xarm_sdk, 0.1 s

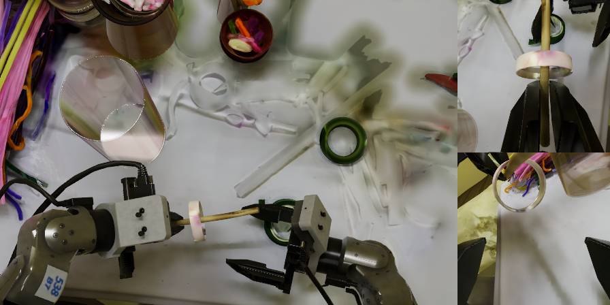R 180 -21 79, 20 97 -14, 82 -24 -52, 81. L 193 66 124, 12 -74 -66, -99 -17 2, 7. Camera 166 15 864, 16 -2 -99, 2 -100 2
right.set_servo_cartesian([180.0, -21.0, 78.6, -105.0, -57.5, 1.0])
right.set_gripper_position(846)
left.set_servo_cartesian([192.8, 66.4, 124.3, 178.5, -48.5, -79.0])
left.set_gripper_position(75)

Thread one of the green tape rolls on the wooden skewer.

right.set_servo_cartesian([187.3, -51.2, 57.3, -151.5, -55.4, 43.4])
right.set_gripper_position(848)
left.set_servo_cartesian([192.8, 66.4, 124.2, 178.5, -48.4, -79.0])
left.set_gripper_position(0)
